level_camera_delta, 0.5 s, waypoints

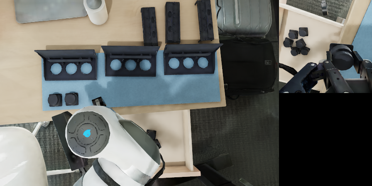R -66 704 -31, 0 100 1, -36 -1 93, 41. Camera 793, 4 100 7, 100 -4 0

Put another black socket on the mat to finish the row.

R424548570498515502460
